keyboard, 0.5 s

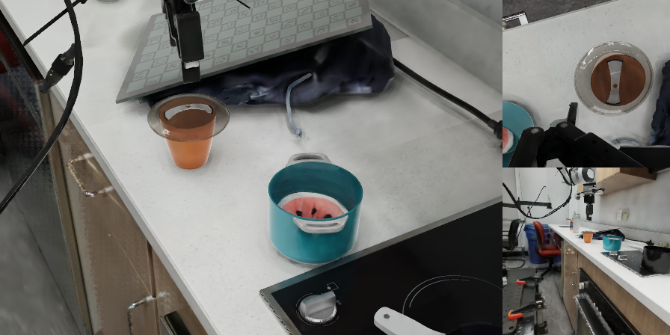R -86 520 904, 3 100 4, -25 -3 97, 88. Camera 683, 0 61 80, 100 0 0

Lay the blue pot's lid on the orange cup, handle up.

> f1 x1
